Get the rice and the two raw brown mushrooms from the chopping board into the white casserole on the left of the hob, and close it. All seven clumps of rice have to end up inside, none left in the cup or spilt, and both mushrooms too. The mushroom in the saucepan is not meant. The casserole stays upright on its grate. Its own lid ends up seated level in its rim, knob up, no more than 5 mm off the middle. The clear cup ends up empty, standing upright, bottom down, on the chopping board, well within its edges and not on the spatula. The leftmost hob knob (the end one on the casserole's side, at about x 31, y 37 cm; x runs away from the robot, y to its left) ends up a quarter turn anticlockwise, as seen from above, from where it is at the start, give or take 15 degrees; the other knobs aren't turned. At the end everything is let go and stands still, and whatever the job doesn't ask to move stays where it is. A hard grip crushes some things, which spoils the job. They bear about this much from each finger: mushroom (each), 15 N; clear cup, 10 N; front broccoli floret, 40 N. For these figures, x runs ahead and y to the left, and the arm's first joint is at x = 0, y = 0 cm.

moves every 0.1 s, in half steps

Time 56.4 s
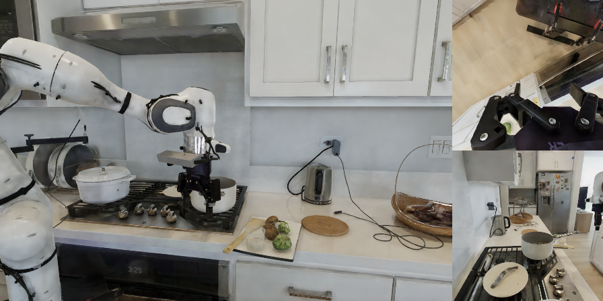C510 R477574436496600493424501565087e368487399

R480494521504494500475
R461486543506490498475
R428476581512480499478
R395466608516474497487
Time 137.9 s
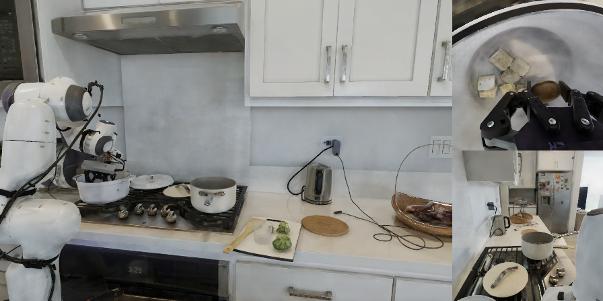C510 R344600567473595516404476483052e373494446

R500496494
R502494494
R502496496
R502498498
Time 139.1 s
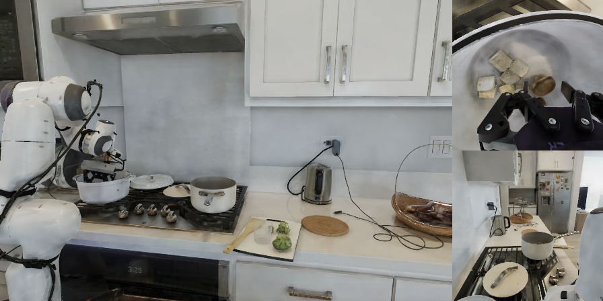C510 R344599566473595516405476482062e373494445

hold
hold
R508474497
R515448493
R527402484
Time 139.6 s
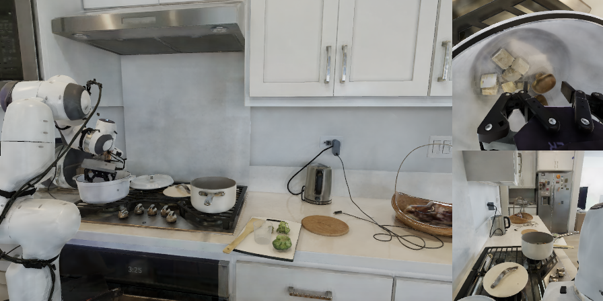C510 R345596567473595517404476482062e374493443

R536366473
R545340465
R549330464
R571356495504494496500
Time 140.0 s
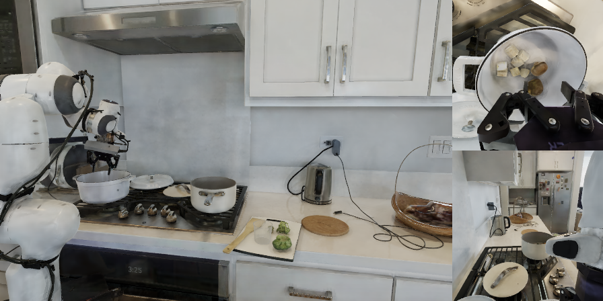C510 R352574564473594519405476482062e375490435

R590388529510492495500
R609438570515488491500
R619478597517486489500
R621502618519484487500
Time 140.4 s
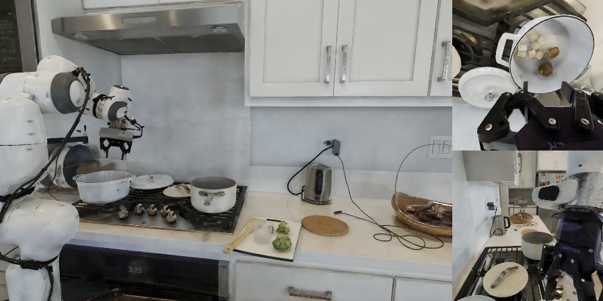C510 R368560572475593528405482475062e377489434

R620512634521484488500
R617512643523484488500
R615508647525484488500
R611514651527484490500
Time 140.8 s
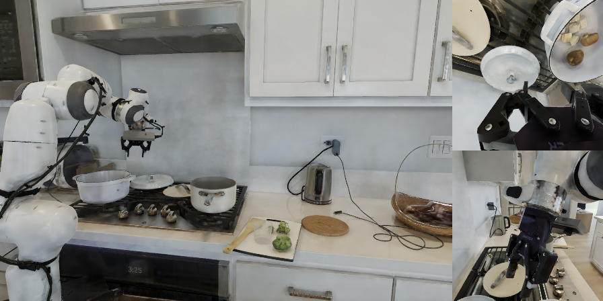C510 R387561589478590538406492466062e382495446

R605524652527486492500
R573562642521488494500
R544594634514490495500
R510602609508494499500
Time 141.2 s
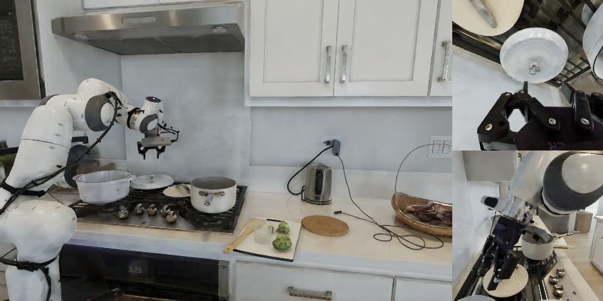C510 R399569606480587546408499461062e387503458

R489594587506496500500
R485558559
R487526539
R492502523
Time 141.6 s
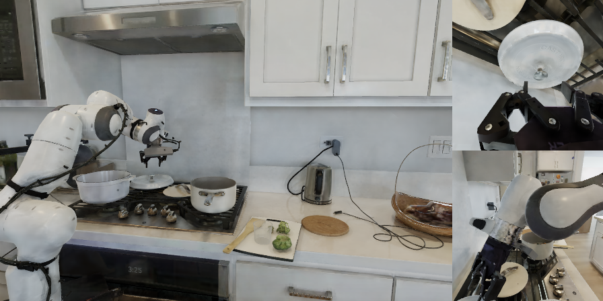C510 R399579613480586547408500460062e388510466

R493494517
R493498514
R491504509
R491508507
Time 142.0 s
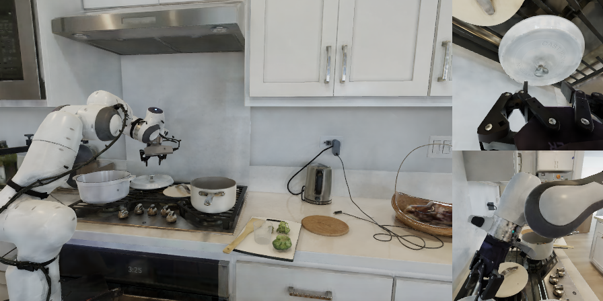C510 R398578614479585548408500460062e388510466

R496508506
R498506504
hold
hold
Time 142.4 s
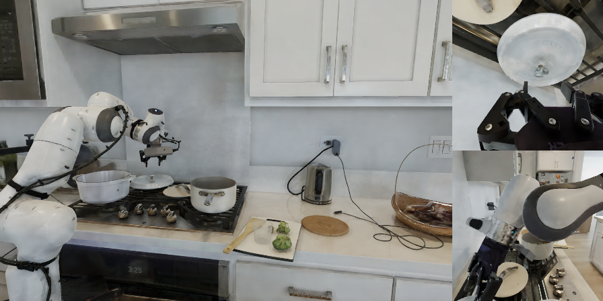C510 R398579615479585548408500460062e389511467

hold
hold
hold
R498500496
R498500496
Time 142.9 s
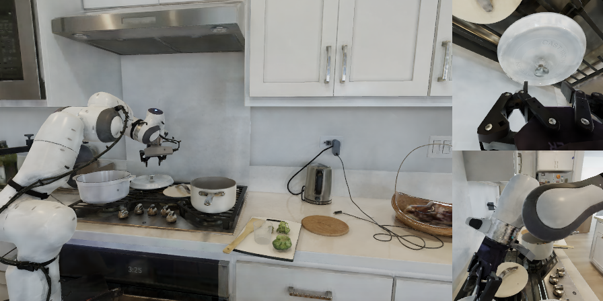C510 R398579615479585548408500460062e389512468

hold
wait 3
R495520510
R489542519
R481570535
